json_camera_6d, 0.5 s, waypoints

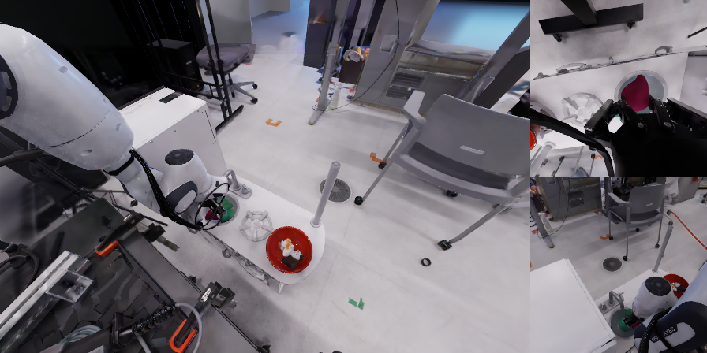R -197 145 745, 7 58 81, -75 -50 42, 48. Camera 719, -5 -63 -77
{"arm": {"position": [-0.197, 0.145, 0.745], "rotation": [-0.652, 0.641, -0.404, -0.755, -0.503, 0.421], "gripper": 0.048}}

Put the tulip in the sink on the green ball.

{"arm": {"position": [-0.209, 0.149, 0.796], "rotation": [-0.468, 0.760, -0.451, -0.880, -0.352, 0.320], "gripper": 0.009}}
